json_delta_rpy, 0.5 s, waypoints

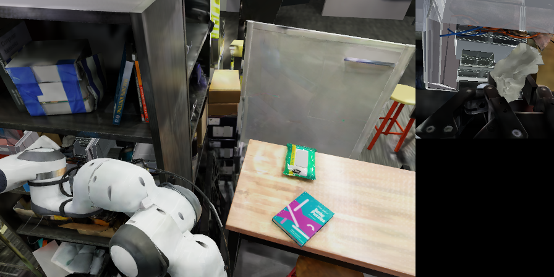R 640 475 365, 85 -10 -51, 10 99 -3, 37. Camera -140 39 1052, 75 -9 -66, -12 -99 0

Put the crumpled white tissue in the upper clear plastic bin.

{"arm": {"position": {"x": 42.5, "y": 3.6, "z": -21.8}, "rotation": {"roll": 0.7, "pitch": -5.3, "yaw": -1.3}, "grip": 0.00}}
